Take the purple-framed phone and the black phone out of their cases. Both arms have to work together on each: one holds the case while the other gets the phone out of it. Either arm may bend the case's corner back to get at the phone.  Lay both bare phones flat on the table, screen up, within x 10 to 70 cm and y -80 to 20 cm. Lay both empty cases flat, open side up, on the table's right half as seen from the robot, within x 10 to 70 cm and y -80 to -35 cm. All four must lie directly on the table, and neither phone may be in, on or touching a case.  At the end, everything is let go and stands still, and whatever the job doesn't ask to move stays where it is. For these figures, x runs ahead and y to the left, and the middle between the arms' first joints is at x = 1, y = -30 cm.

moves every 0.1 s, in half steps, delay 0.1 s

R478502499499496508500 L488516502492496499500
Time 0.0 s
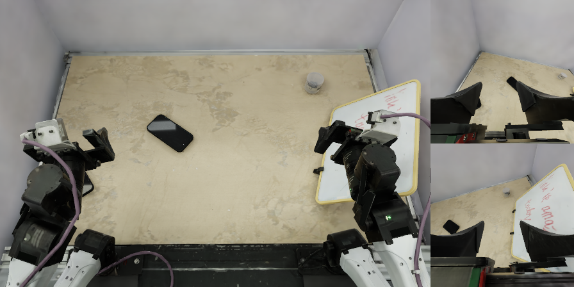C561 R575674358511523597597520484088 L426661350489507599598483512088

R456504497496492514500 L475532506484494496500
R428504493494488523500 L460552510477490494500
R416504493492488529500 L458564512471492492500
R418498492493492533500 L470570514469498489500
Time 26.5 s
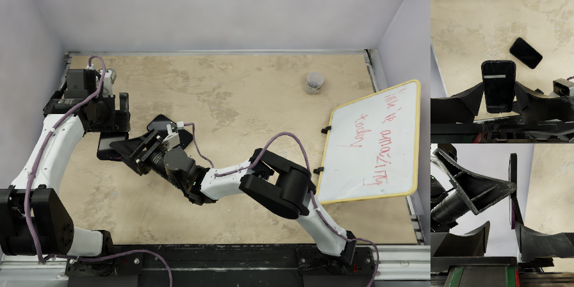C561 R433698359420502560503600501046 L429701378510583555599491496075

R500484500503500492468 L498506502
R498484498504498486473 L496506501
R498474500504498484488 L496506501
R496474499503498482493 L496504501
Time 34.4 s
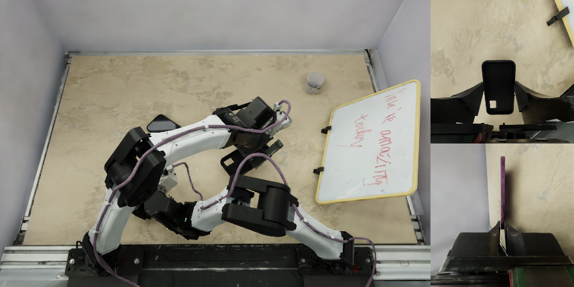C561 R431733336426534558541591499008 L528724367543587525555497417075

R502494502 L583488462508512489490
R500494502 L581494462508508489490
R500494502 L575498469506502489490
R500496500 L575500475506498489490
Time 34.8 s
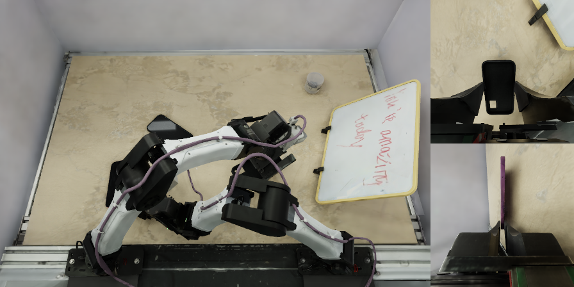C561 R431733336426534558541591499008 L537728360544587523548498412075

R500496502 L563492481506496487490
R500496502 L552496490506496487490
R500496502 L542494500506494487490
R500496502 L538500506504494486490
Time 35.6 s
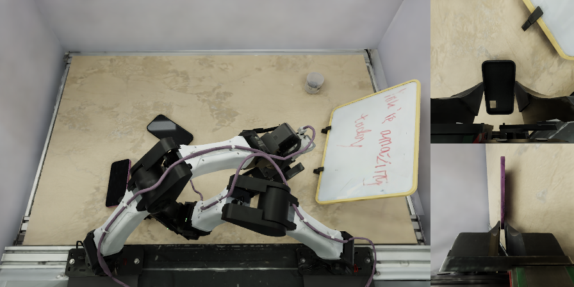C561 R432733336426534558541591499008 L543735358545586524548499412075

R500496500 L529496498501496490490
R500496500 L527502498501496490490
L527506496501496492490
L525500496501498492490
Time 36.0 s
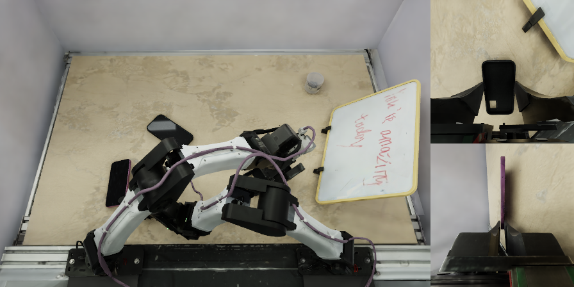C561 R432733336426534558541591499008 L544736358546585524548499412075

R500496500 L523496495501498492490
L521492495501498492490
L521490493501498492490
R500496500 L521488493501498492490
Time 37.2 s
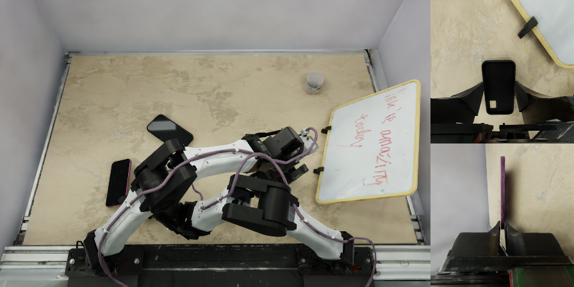C561 R432733336426535558542591499008 L548736357548584525549498413075

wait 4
L498498502500500500514
L498498502500500500513
L498498502500500500512
hold
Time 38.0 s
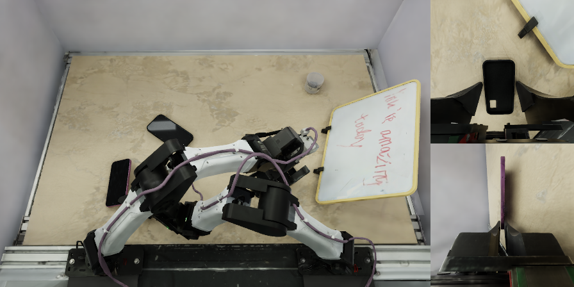C561 R432733336426534558542591499008 L547736357548584526549498413086

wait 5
L498494498
L498490498
L491466495
L483442491
R500500500500500500514 L472418484
R500500500500500500513 L466394481
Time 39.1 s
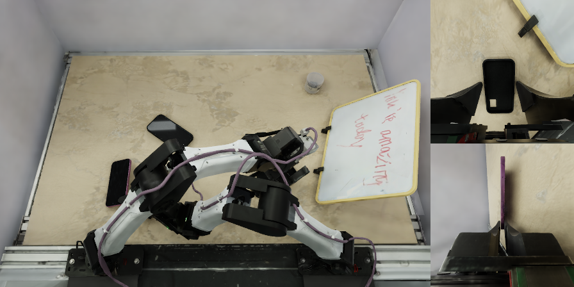C561 R432733336426534558541591499008 L547735357548584525549498413087

R500500500495500493517 L458392486502496498500
R500506500490500486506 L449408490500490500500
R500516500478500470509 L434442508497474504500
R498520502469500461506 L423470525495460505500
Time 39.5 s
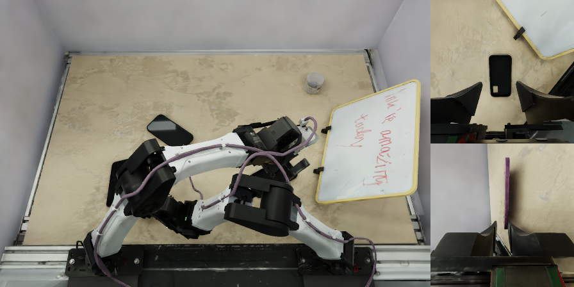C561 R432731336427536558542591497025 L543720356551582528550498414087

R496522501463498452509 L415486544495448507500
R502528498459498447505 L411486557497440506500
R522542485461496450500 L412478560499438504500
R541556472465496452500 L415470556500438500500
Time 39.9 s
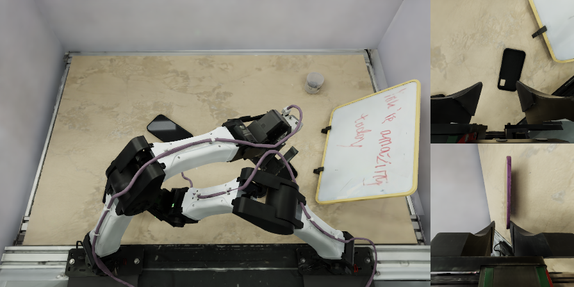C561 R428726338433551554553584487034 L533719362541584536568498427087

R561564455474496460500 L417468554500438500500
R566556449480496469500 L415470554500436500500
R564524449487496480500 L413474554500436502500
R564508449489496482500 L413474554500436502500
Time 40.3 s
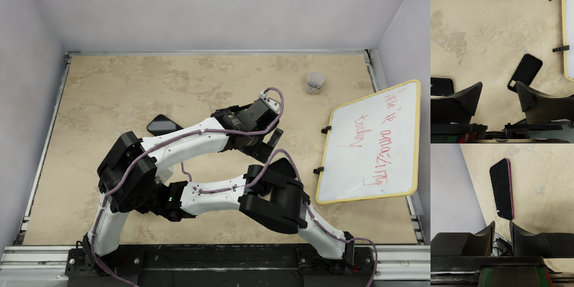C561 R434728336440563549562576479034 L523717370530584546586498448087

R552498451491496482500 L412474549502436500500
R545496454491496482500 L412472547502436500500
R538518465491498480500 L412470546504436499500
R538542473491498476500 L409472541504436499500
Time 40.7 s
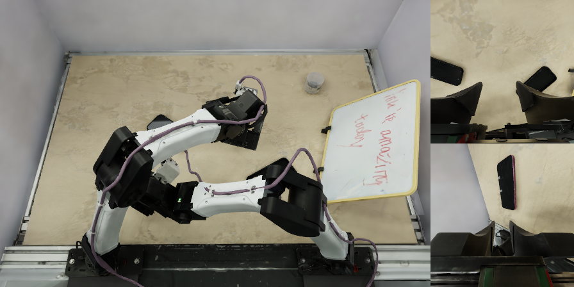C561 R438718332438561548560577479034 L512718378514585551597499475087

R534564479492498474500 L407472541506436499500
R533572481492498473500 L405472538506436499500
R529570480494498475500 L404476536506436501500
R529568482493498477500 L402478534504436503500
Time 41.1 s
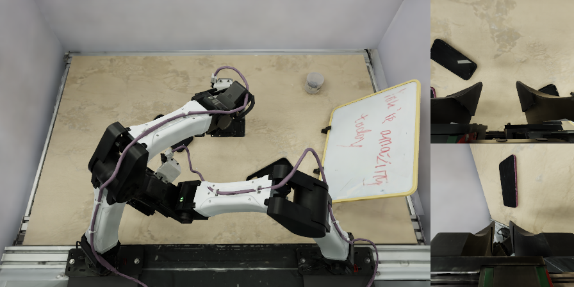C561 R439716331438562548560577478034 L500718384499584554600499503087

R527566482493498477500 L402480534504436503500
R527566482493498477500 L404480534504436503500
R523560483493498479500 L404486530504436503500
R518552487494498483500 L402496522501436504500
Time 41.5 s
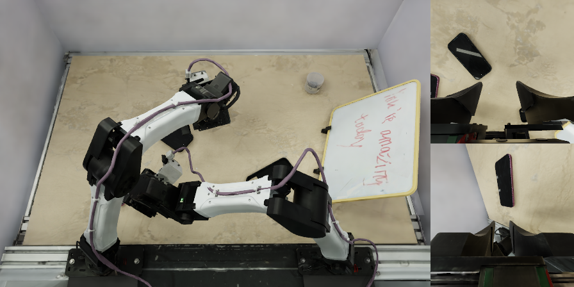C561 R440718330440565547563575478034 L488717389485584552595498532087

R515544492496500487500 L401508513499438508500
R509536497498500490500 L399514511499438508500
R504528499499500494500 L400516509499438510500
R500518500 L402520510497440510500
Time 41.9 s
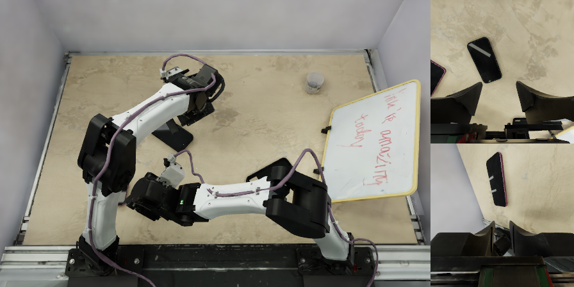C561 R443722329444569546567570477034 L475717393472584547582496557087

R496504501 L422516505497454510500
R496494501 L431516502497466510500
R496492501 L439514499497478510500
R496494501 L441516499495482509500
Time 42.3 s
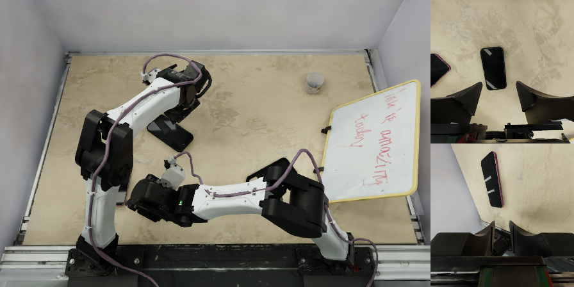C561 R443725328445570546568569476034 L466719395463584540568495573087

R496492501 L444518496494486511500
R496494501 L453524491492490511500
R496494501 L465526489494494511500
R496494501 L471526492494496511500
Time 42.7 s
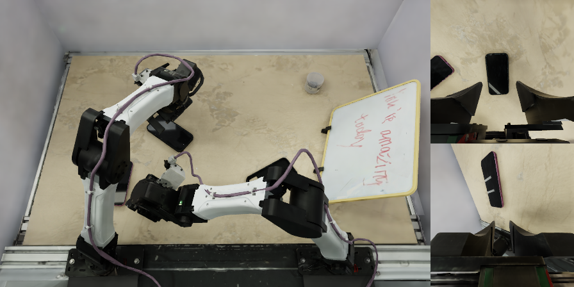C561 R443725328445570546568569476034 L461720396461584537564495577087

R496494501 L473526494497496510500
R498496502 L472524496497496510500
R498496500 L471524494497496510500
L475520494497498510500
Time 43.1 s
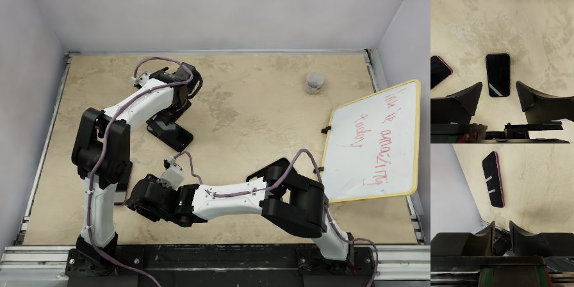C561 R443724329444569546568570477034 L460723396461584537563496577087

L477518494497498510500
L479512493494498511500
L479510493494498511500
L477508492494498511500
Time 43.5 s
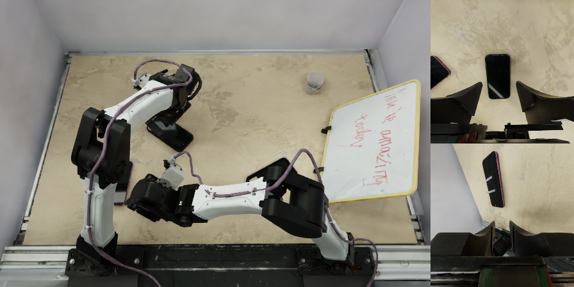C561 R443724329444569546568570477034 L459724396461584537563495578087

L477508492494498511500
L477508492494498511500
L479510491495498509500
L483510491493500509500
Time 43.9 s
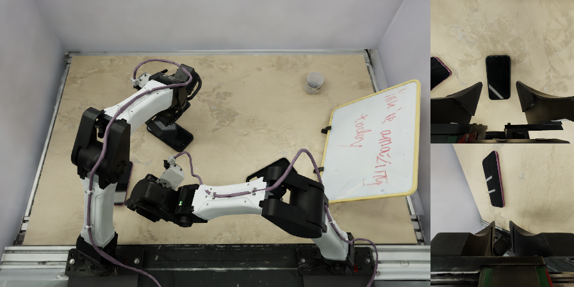C561 R443724328444569546568570477034 L459724396459583538563495578087

L489510490493500505500
L493510491493500505500
L497504493
hold
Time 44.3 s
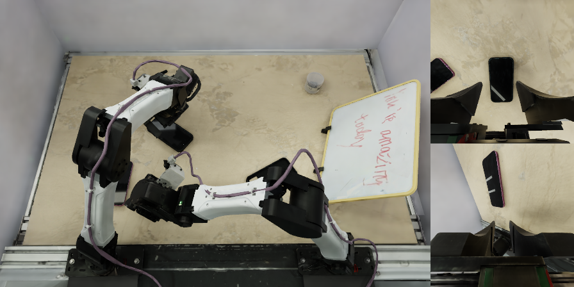C561 R443724328444569546568570477034 L457726395456583535562499578087

hold
L504496503
L504496503
L504496503
L503496505
L503496505
L503496505
L503496505
L503504507
L502512510
L502524514
L501534518
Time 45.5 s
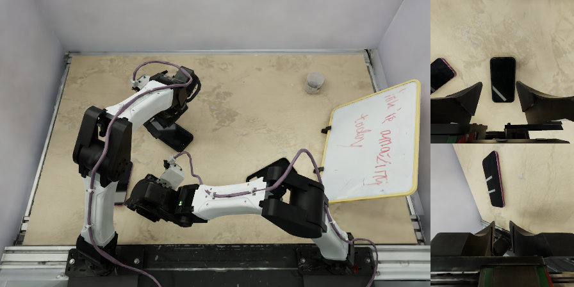C561 R443724328444569546568570477034 L456726395456583534562501578087

L502528516
L502520516
L502514512
L502510510
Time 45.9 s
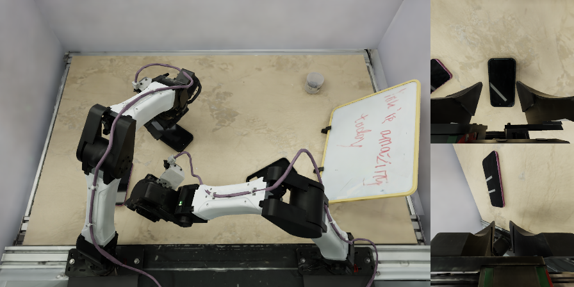C561 R443724328444569546568570477034 L456730396455583533562502579087

L501512508
L499512506
L499512506
L499512504
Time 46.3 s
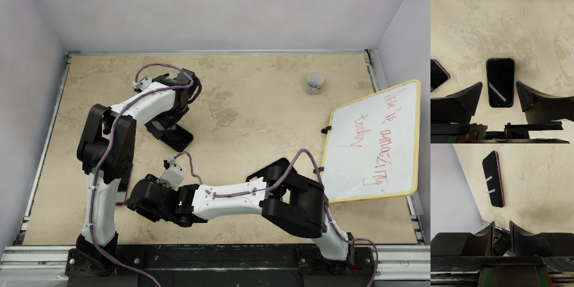C561 R443724328444569546568570477034 L457730397456583534562501578087

L497514504
L498514502
L498514502
L498516502
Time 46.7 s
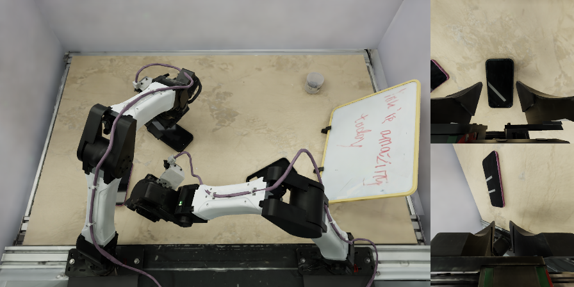C561 R443724328444569546568570477034 L457731397456583535562500578087

L498518500
L496524499
L496530499
L496532497
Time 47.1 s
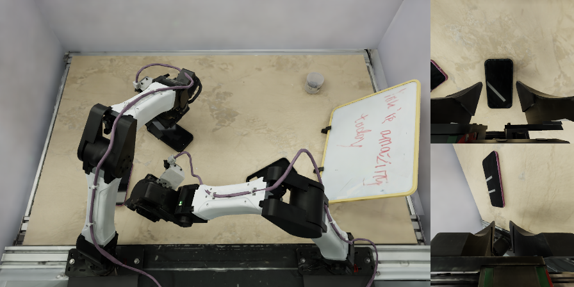C561 R443724328444569546568570477034 L457731398456583535562499578087

L495536495
L495538493
L495536493
L495530493
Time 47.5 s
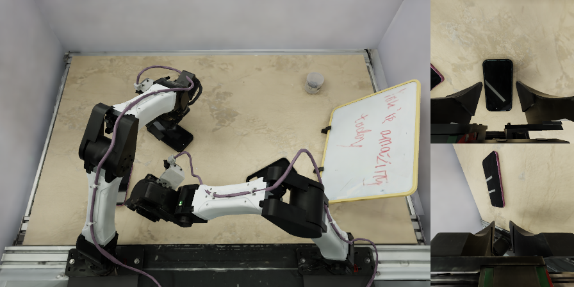C561 R443724329444569546568570477034 L457734398456583535562499578087

L495524493
L495520495
L495518493
L493520493
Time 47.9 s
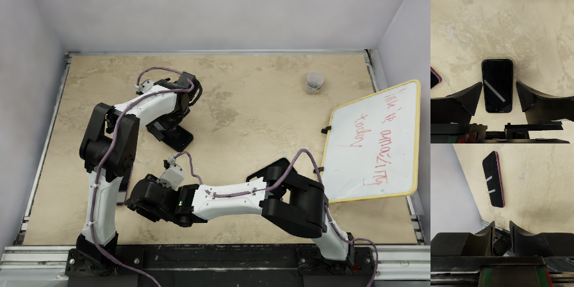C561 R443724329444569546568570477034 L457735398456583535562499578087

L493516493
L496510497
hold
hold
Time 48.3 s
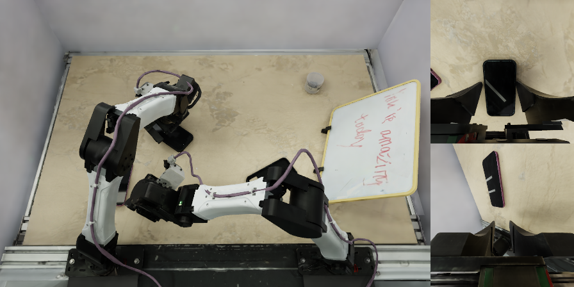C561 R443724329444569546568570477034 L456737397456583534562500578087

L502500500500500498471
L500500498500500500471
L500500498500500500479
L501500496500500500484
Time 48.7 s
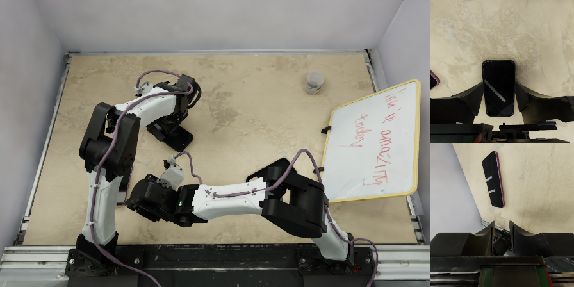C561 R443724328444569546568570477034 L456737397456583535562500578075

L501500496500500500484
L501500496500500500484
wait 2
L501496496
L501492496
L503466494
L505442493
L507420491500508498490
L506398489500516498490
L509386493505532495490
R500498502 L512380502510546489490
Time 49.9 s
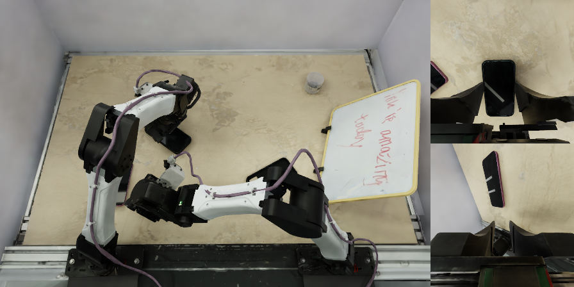C561 R443724328444569546568570477034 L455735395455583533564504577075

R510482514503500509495 L514386502512554488490
R517468523506500515495 L514400502510560487490
R531446539510500526492 L517412509510560487490
R539428548515500535495 L514418512512560488490
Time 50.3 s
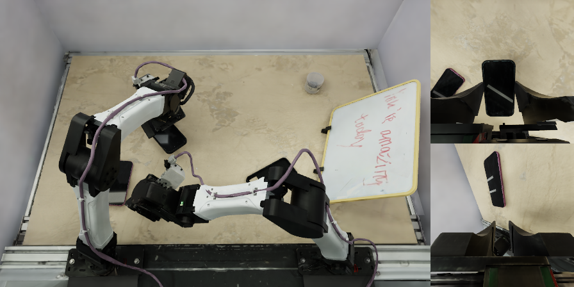C561 R443724329443568546567571477030 L455724391464584540578503562075

R531432547513500532500 L516426517512548488490
R525424546515498537495 L518422517514548486490
R524424540516494539495 L519418519517550484490
R526444530514492530500 L520426517516542486490
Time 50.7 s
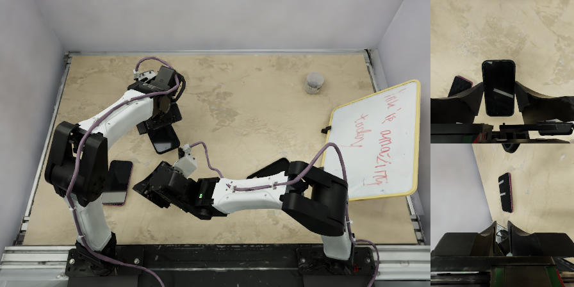C561 R448714337436556553554582480024 L454719390478586546592503540075

R529438535515492535494 L516420513517546484490
R528426543518494539495 L519418511517550484490
R528440530515492533500 L519426511517542484490
R535442538517492535495 L517422507517542484490
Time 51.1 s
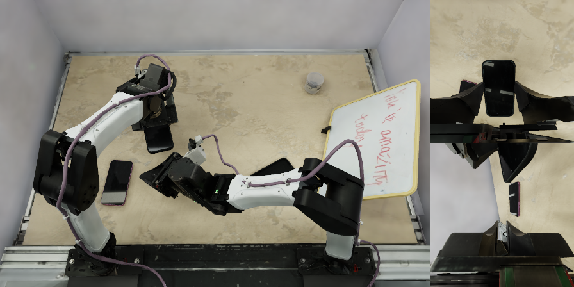C561 R453707343429543556542589484017 L454714388489587548598500522075

R538442544520492539495 L519420505518542485490
R535456536517492533500 L519428505516536486490
R537460538517492533500 L517430509518526487490
R532456529517490533500 L517434511518518487490
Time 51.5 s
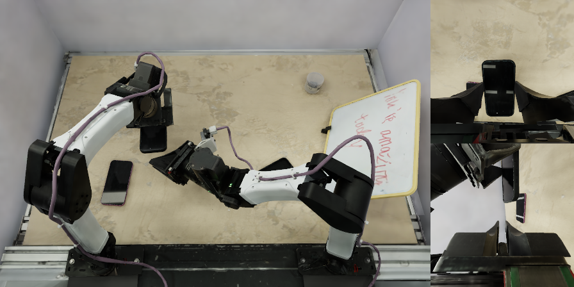C561 R459702352426530560530595489013 L454710386499587549600497507075

R534460527518490531500 L515440510516514488490
R530472519517490525500 L515442508516510488490
R526476516515490520500 L513444510514508488490
R521486507513488518500 L513448510514506488490
